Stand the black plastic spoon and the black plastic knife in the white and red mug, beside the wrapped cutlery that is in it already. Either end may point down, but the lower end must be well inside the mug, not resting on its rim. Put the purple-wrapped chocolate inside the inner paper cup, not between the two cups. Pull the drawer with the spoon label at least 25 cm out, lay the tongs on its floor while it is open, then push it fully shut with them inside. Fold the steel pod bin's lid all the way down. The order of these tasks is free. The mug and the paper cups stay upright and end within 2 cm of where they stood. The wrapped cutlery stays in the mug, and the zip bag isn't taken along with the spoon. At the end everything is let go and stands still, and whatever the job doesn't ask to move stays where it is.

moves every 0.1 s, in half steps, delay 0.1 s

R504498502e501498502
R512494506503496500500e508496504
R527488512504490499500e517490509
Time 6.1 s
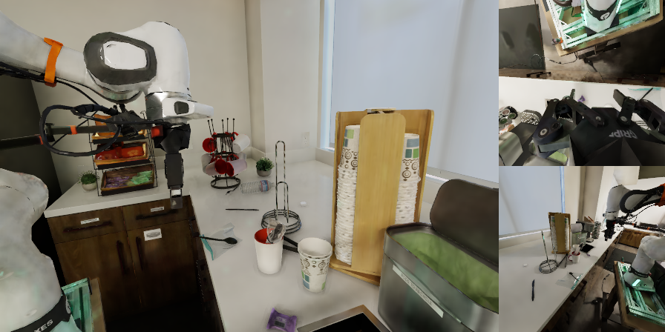C515 R460552368500598480468519593089e352470331

R548478519507482499500e529482515
R570468524510474500500e546474523
R592462530513470500500e560466532
R611456532514464499500e576460539
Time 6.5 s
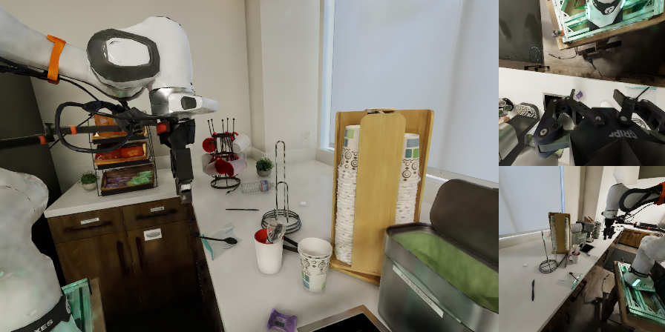C515 R465550370504598483460517590089e355469332

R627454533516460498500e588458545
R643452531516458498500e599458549
R658450527515454496500e611460551
R672450523514452492500e620464554
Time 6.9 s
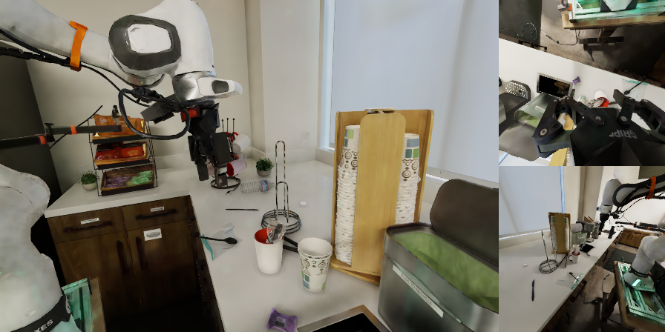C515 R482543375510599491443513581089e364465336

R685452516511448489500e629468552
R696454507509448485500e635476550
R701458498505446484500e640482546
R707460489501446482500e643490544
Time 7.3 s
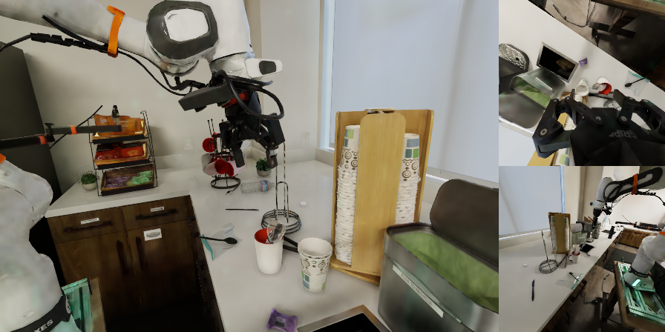C515 R506536377519598500425514565089e379461342

R708464480497448477500e643498541
R707468473494448476500e642508536
R701472465490450475500e639514532
R695476457488452474500e635522527
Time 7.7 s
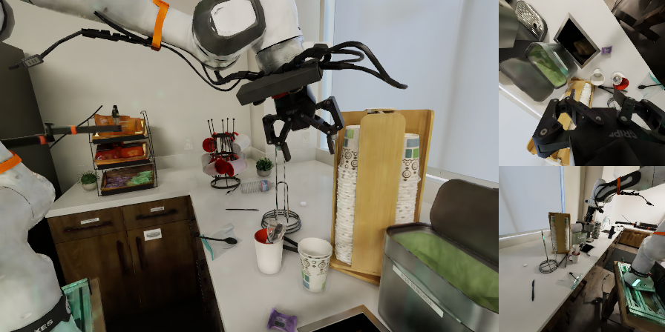C515 R534532373530595505413525543089e396460347

R686478452486454475500e630528523
R676482449483456475500e622532519
R663484449483460475500e613536516
R649486450483464478500e604538510
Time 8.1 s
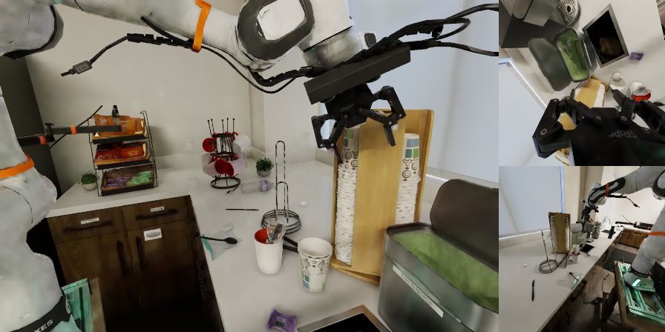C515 R558530365541591505410539520089e412463349

R633488452482468481500e592538507
R615488456484472482500e582536505
R599490464486476483500e568532503
R579490474489480486500e552528502
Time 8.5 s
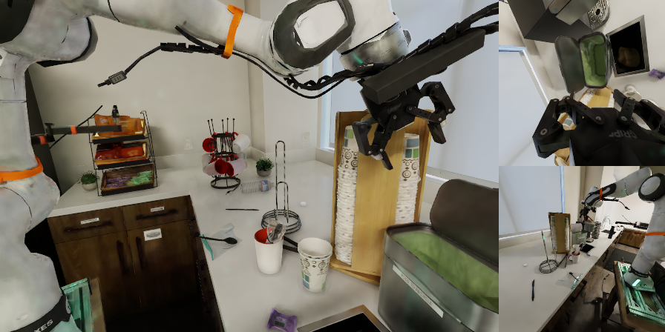C515 R575529358548587503412548502089e424467351

R558490483493486491500e540520502
R538488491497492492500e527514502
R528486496501494494500
R520486497
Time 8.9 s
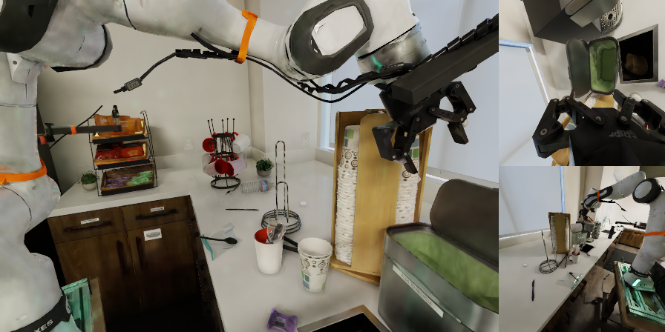C515 R581530355551586502414551495089e429469351

R516488498
R516488498
R516490498
R513492497
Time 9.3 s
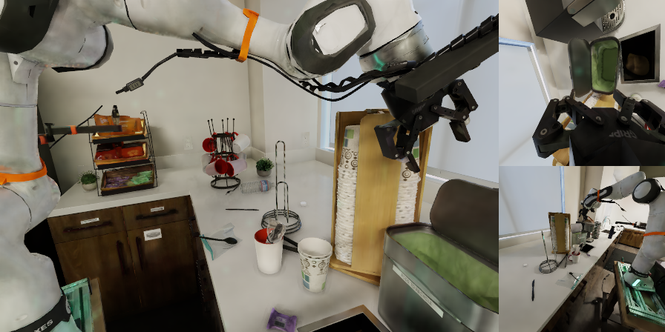C515 R582529355552585503415552494089e429470351

R510496497
R506498498
hold
hold
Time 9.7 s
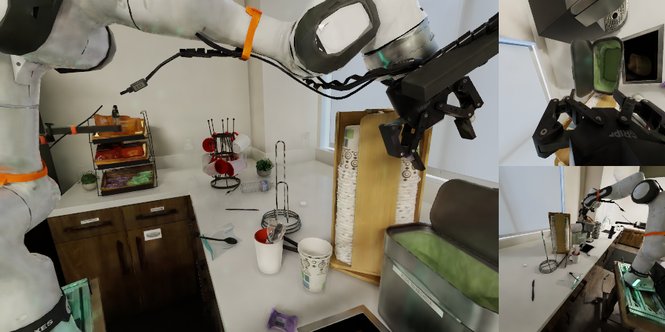C515 R583528355553585504415553494089e430470351

hold
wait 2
R522518496500498503493
R545534493500496503493
R561546488498496504495
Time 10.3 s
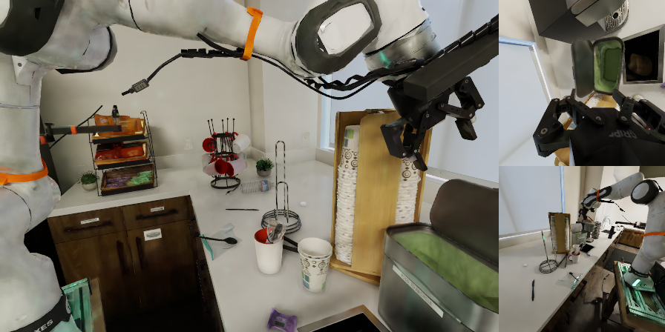C515 R585529355553585504416553493084e432471351

R576558487499494506494
R583560486499494506493
R579554491499492506495
R573550494501494507500
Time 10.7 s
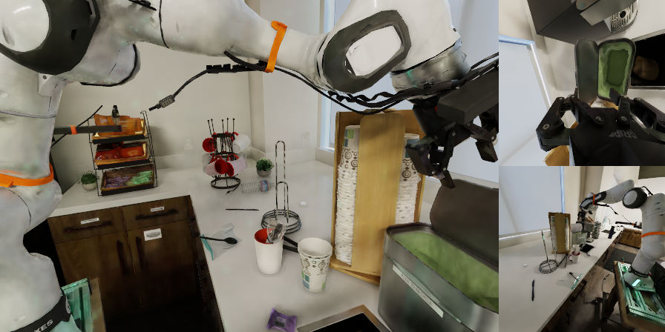C515 R594537352552585505415552491075e441478351

R567546498501494507500
R557542501499494506500
R549540505501496504500
R539540508
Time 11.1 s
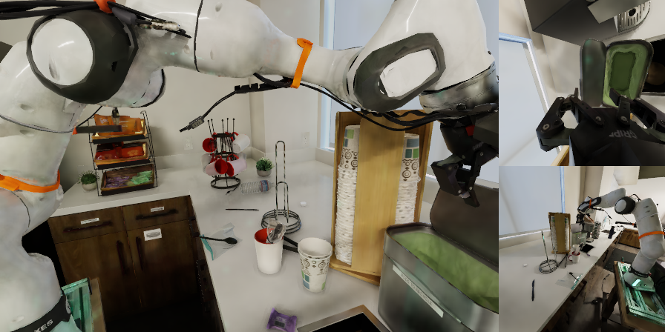C515 R603544350551586505415551489075e451487350

R533540510
R527538509
R526538510
R513532507
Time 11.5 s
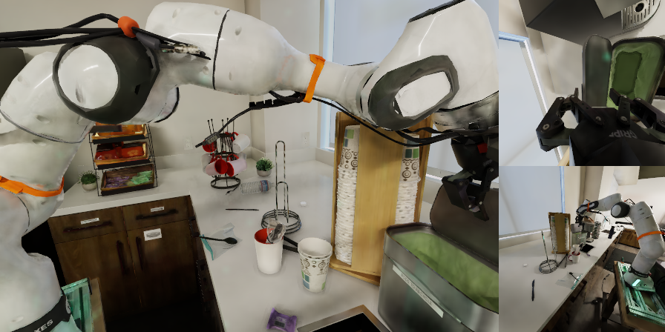C515 R608551351550586506414550488075e456493350

R502526506
R482514504501498502495
R466504501501498502495
R435500498502498499479
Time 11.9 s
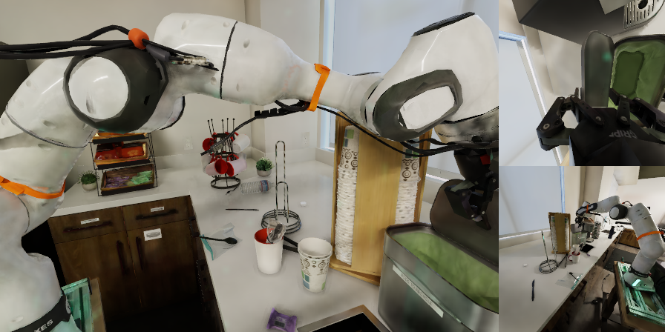C515 R610555351550586506415550488072e457495350

R404500494503500498482
R401500496503500500486
R381514496504498499489
R372520501504498495493
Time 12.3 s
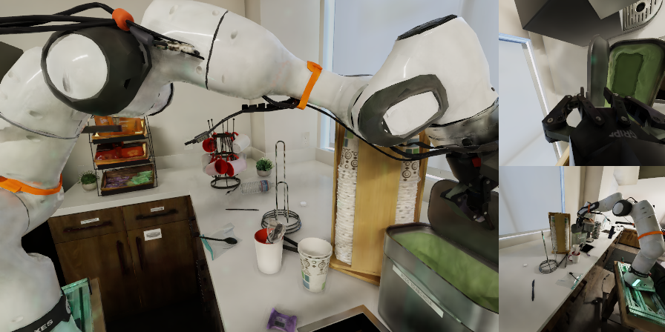C515 R605554349554584506417554489052e452489350

R380524502504498495493
R381536504502498493500
R387540504504498492500
R395548505503498490500
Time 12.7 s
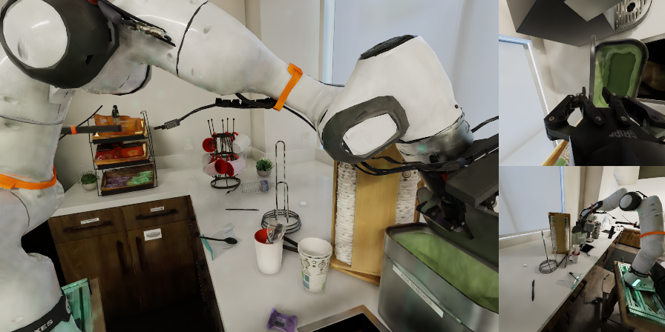C515 R595558347558581507420559489044e444480349

R401554503501498492500
R396540503
R392524501
R401506503
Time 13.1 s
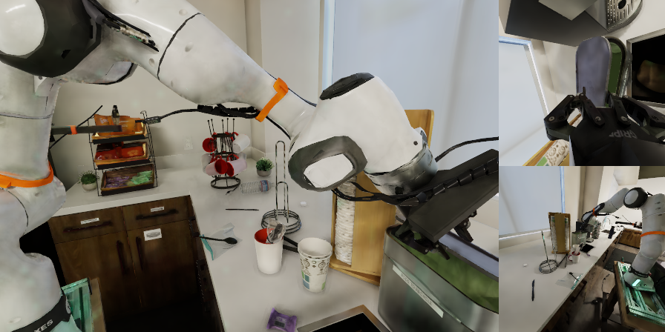C515 R585566346562578507423563490044e439476348

R408486503499496506500
R417476507500496510500
R424474506500496510500
R429480507500496513500
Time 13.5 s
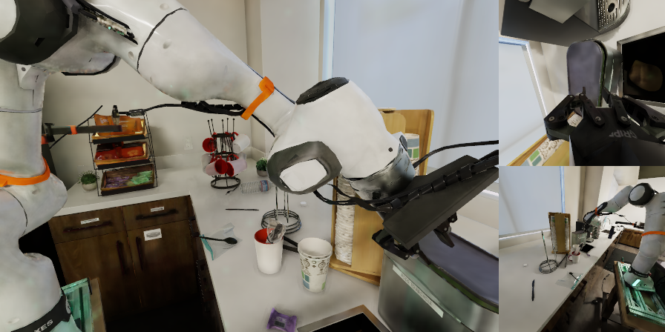C515 R577566345562578507422562490044e434472347

R432486504499498511500
R438492502497498512500
R440494504497498512500
R442496504500500513500
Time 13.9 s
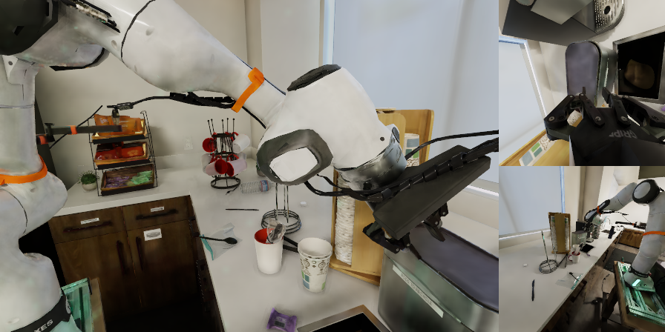C515 R573564345560580508421560489044e430470347

R444494506500500513500
R448496508499500511500
R455496510499500508500
R460500511499500508500
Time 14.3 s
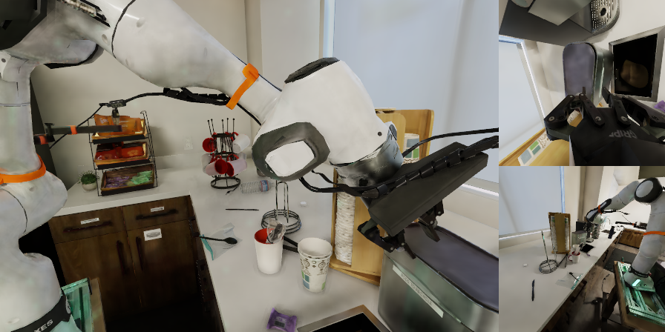C515 R570563344558581508419558488044e427469347

R463502511501500507500
R465502510501500507500
R465500510501500507500
R469498509
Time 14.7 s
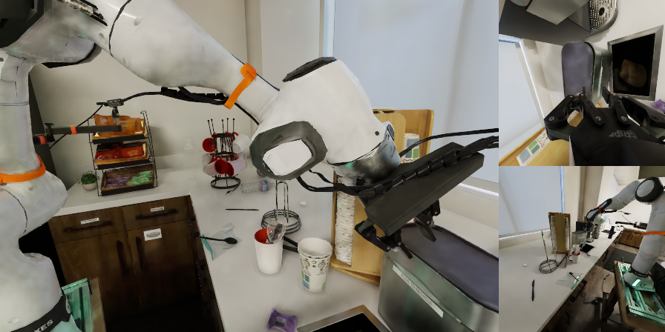C515 R569563344557582508419557488044e426468347

R476496506
R487498503
R494500499
hold
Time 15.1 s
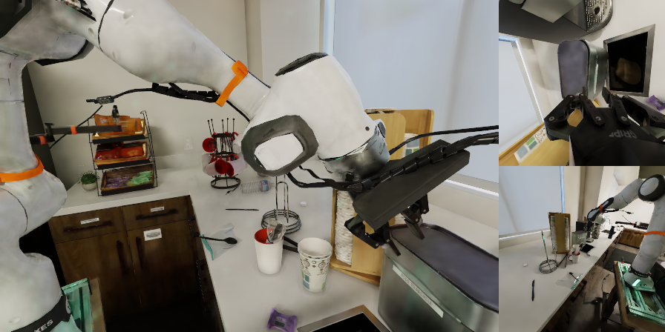C515 R565563345555583508418555489044e423467347

R506502498
R507502499
R507502499
R507502499
R507502499
R507502499
R507502499
R507502499
R507502499
R507500499
R507500499
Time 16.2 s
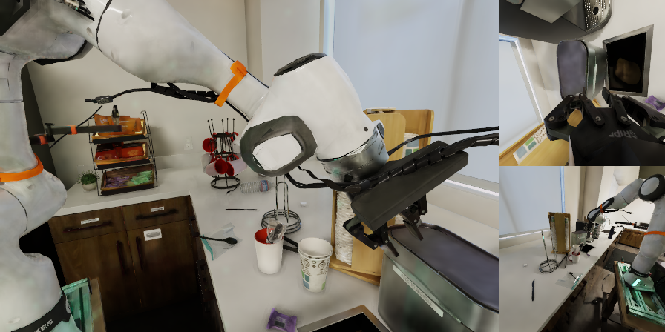C515 R565563345555583508417555489044e423467347

R507498499
R506498501
hold
hold
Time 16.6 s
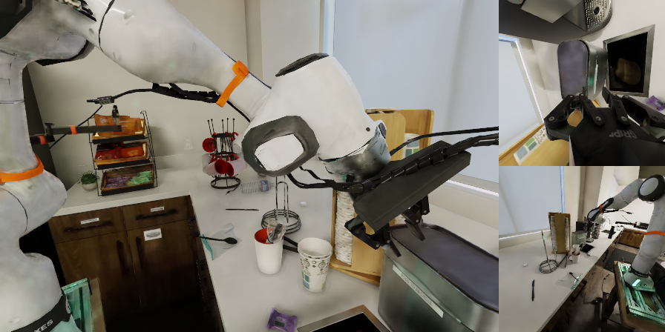C515 R565563345555583508418555489044e424467347

hold
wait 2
R476518506501490507500
R456536512502478516500
R435552515504468525500
